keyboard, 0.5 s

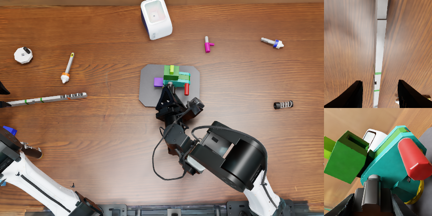R 23 819 320, -12 11 99, 54 84 -3, 36. L -497 821 299, 23 96 19, -18 -15 97, 37. Camera 896, 0 95 31, 100 0 0

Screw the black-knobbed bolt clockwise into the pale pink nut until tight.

R> a7 s3 q2 j1 z27 L> x1
